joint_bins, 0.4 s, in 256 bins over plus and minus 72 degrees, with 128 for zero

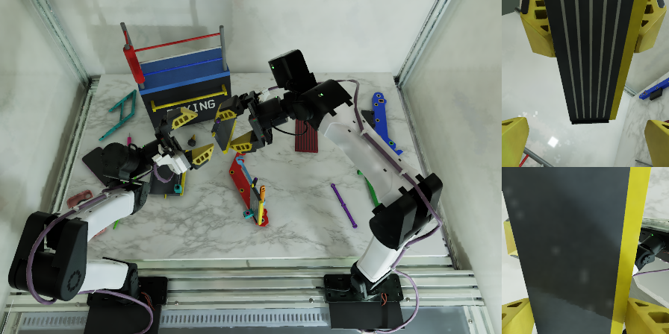R joints 35 98 104 -52 -54 80, 265 40 346, -11 90 -42, -45 -42 -79, 58. L joints -12 76 30 70 54 39, 289 97 312, 34 -91 24, -43 -38 -82, 79. Camera -170 -5 946, 50 -1 -87, -1 -100 1

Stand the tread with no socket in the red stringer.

128 128 128 128 128 128 45 128 128 128 128 128 128 218
